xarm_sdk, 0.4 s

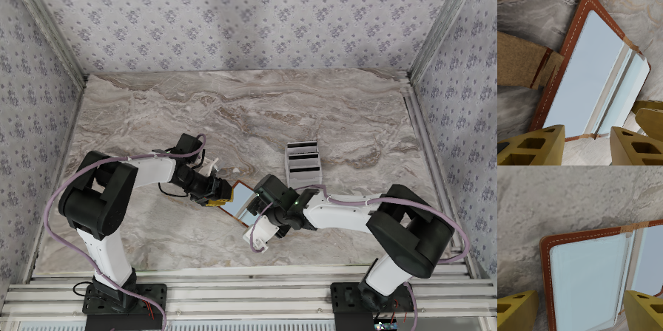R 210 -41 26, 27 36 -89, 53 72 45, 60. L 259 61 33, -13 -70 -70, -6 -70 71, 29. Camera -166 -7 970, 50 0 -87, 0 -100 -1
right.set_servo_cartesian([210.5, -40.9, 25.7, 153.2, 0.3, 143.7])
right.set_gripper_position(547)
left.set_servo_cartesian([258.6, 60.9, 32.9, 134.6, 2.9, -7.5])
left.set_gripper_position(263)

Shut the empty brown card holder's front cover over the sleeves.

right.set_servo_cartesian([221.7, -24.5, 23.5, 153.5, 0.3, 143.1])
right.set_gripper_position(544)
left.set_servo_cartesian([266.6, 57.3, 20.8, 135.4, 0.9, -6.9])
left.set_gripper_position(254)
